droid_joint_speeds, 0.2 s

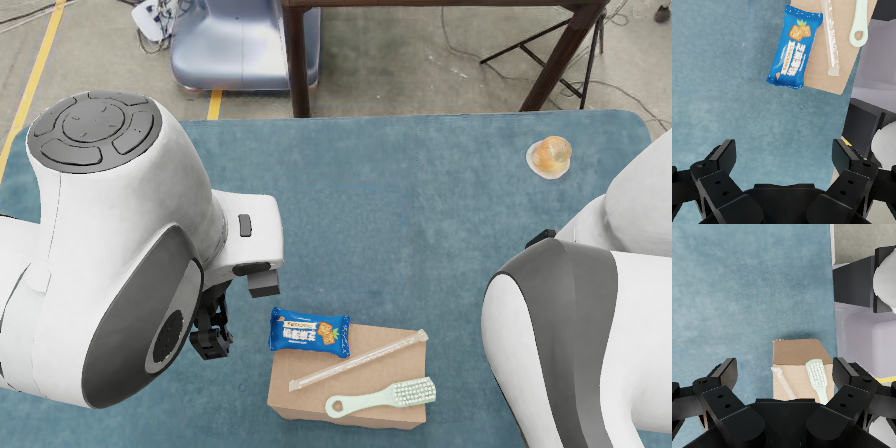R joints -20 -39 24 -144 16 103 45, 343 -192 340, -6 2 -100, -99 11 6, 85. L joints -12 -30 -1 -143 -1 111 23, 366 161 326, -5 1 -100, -99 -17 4, 85. Camera 230 30 864, 40 -1 -91, 0 -100 1

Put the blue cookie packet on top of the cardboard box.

[0.00, 0.00, 0.00, 0.00, 0.00, 0.00, 0.00, 0.00, 0.17, -0.07, 0.13, 0.16, 0.05, -0.21, -0.02, 0.00]
